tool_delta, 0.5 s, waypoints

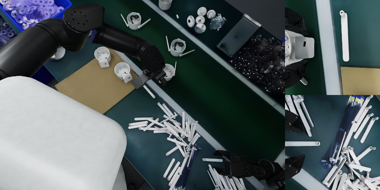R 358 848 -105, -34 94 2, 5 0 100, 50. L 99 876 342, 19 97 15, -60 0 80, 62. Camera 896, 0 96 26, 100 0 0

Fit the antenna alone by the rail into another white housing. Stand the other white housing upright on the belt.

R500500500500500500501 L501502467500500498523
